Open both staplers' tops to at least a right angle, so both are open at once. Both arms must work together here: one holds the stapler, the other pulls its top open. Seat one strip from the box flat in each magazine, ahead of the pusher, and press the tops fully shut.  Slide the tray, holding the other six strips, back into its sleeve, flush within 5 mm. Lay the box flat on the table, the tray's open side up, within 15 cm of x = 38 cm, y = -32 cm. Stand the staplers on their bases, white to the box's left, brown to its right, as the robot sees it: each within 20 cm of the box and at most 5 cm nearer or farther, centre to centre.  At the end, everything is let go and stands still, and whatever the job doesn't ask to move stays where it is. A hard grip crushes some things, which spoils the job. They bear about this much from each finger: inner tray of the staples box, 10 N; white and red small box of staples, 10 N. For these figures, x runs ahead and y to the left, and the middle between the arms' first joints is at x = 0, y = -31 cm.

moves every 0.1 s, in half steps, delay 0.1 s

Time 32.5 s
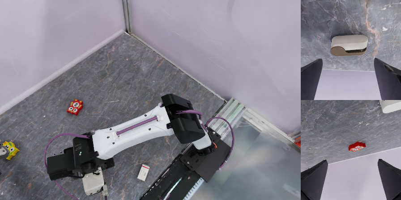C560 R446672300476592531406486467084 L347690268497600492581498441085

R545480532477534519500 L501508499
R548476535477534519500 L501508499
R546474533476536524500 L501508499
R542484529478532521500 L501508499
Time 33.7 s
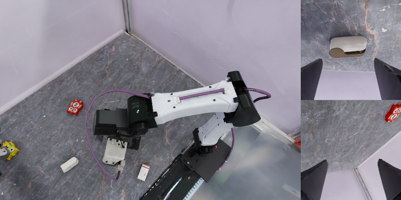C560 R473659318465590525409461515084 L347691267497600491581497441085

R549492528479530512500
R553490532477530514500 L499496501
R556490532477530514500 L499494501
R555498528479528510500 L499494501
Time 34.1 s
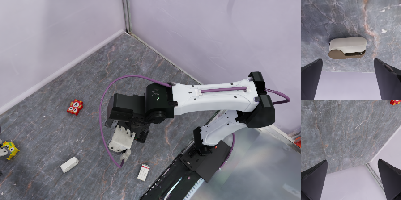C560 R482655324461589524417455531084 L347691267498600491581496441085

R559494529480528511500 L499494501
R556494526480526511500 L499494501
R556498529479524510500 L499496501
R542500520482518507500 L499496501
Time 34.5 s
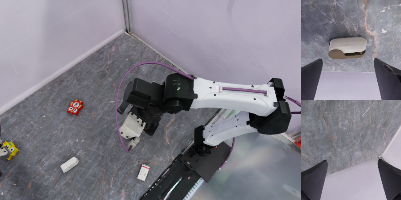C560 R492652330458587524426451546084 L347691267498600491581496441085

R531502512483512505500 L499496501
R523508506486508503500 L499496501
R521508507486508503500 L499496501
R517506509489506503500 L499496501
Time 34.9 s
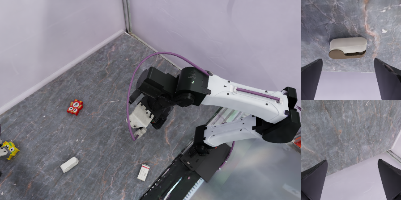C560 R499651334457587524432451555084 L347691267498600491581497441085

R511504506489502503500 L499496501
R507506504490500501500 L500496500
R506506503490500501500
R504506504491500503500
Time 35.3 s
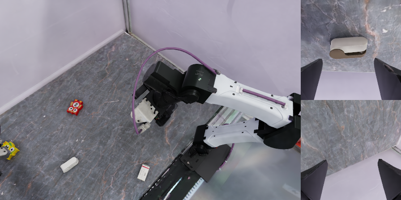C560 R502650336456587524436451559084 L347691268497600491581497441085

R504504504491500503500
R500504503493498501500
R496506499493496501500
R490508496493496501500
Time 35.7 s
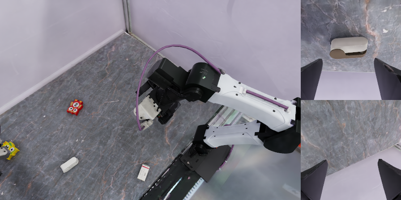C560 R505650337456587524438452561084 L347691268497600491581497441085

R489506497493496501500
R489506497494496500500
R487506498494496500500
R489506500
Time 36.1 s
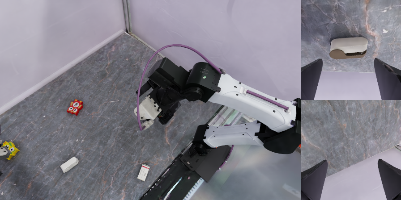C560 R505650337456587522437452561084 L347691267497600491581497441085

R490504501 L500496500
R493500501 L499494501
R494498500 L499494501
R496496501 L499494501
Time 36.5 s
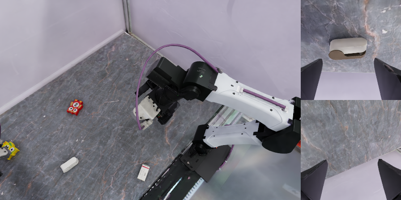C560 R504651336456588520436454562084 L347692267498600491581496441085

R496496501 L499494501
R496496501 L499494501
R496496501 L499494501
R497496503 L499494501
R497496503 L500496500
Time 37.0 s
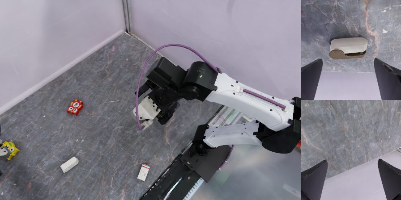C560 R504651336456588519436454562084 L347691268497600491581497441085

R497496503
L503502497
L503502497
hold
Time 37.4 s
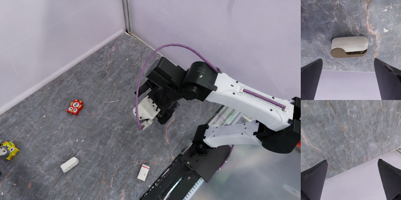C560 R504651336456587520436454562084 L346691268497600492581498441085

hold
L501514496499496499500
L500524494499494499500
L500526494499492499500
L497530497500492500500
L493528501503494503500
L493530501503494503500
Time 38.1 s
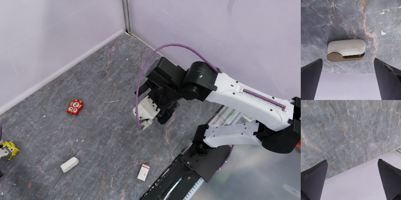C560 R504651336456587520436454562084 L347693267499599490581495441085

L493528501503494503500
L489522503504494504500
L489522503504494504500
L490518501503494503500
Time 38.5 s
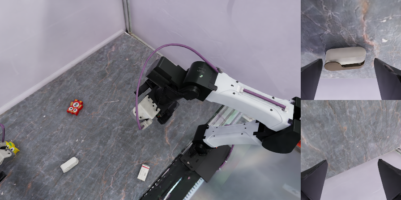C560 R503651337455587520436453561084 L348697267499599490581495442085

L490514501501494504500
L492510500501494504500
L492510500503494503500
L494510500501494501500
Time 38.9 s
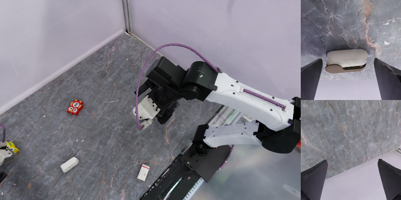C560 R503651337455587520436453561084 L347698267498600490581496442085

L494508500
L496508499
L496508499
L496508499
